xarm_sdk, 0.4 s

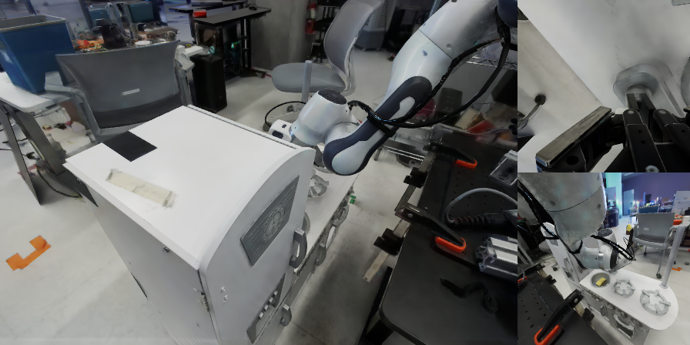R 724 34 63, 39 18 -90, -82 51 -25, 8. Camera 366 533 623, 48 -59 -65, -78 -63 1
arm.set_servo_cartesian([724.2, 33.9, 63.0, -164.6, 20.4, -116.3])
arm.set_gripper_position(81)

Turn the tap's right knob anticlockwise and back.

arm.set_servo_cartesian([725.7, 35.5, 62.9, -162.7, 19.3, -111.5])
arm.set_gripper_position(4)
